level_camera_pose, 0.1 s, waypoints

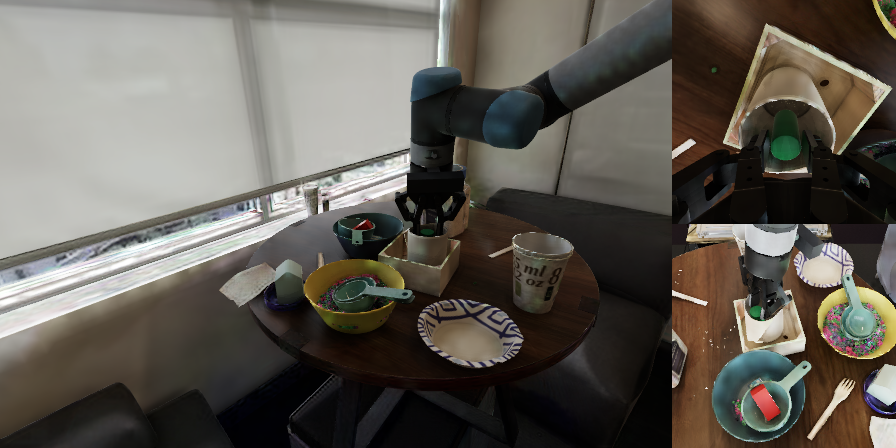R 169 289 643, 4 98 21, -99 1 16, 31. Camera 393, -3 38 92, 100 7 0
R542572411504598521401501516031

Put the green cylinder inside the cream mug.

R542567411503598522401500516040
